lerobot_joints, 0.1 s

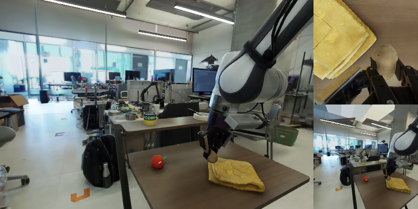R joints 16 40 -4 -109 9 158 3, 642 142 101, 13 6 -99, -5 100 5, 32. Camera 263 526 361, 90 -40 -17, -40 -92 4
{"j1.pos": 15.7, "j2.pos": 40.3, "j3.pos": -3.6, "j4.pos": -109.2, "j5.pos": 8.6, "j6.pos": 157.9, "j7.pos": 2.6, "grip.pos": 35}

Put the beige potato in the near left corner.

{"j1.pos": 20.3, "j2.pos": 37.5, "j3.pos": -5.0, "j4.pos": -113.6, "j5.pos": 8.0, "j6.pos": 160.3, "j7.pos": 6.7, "grip.pos": 0}
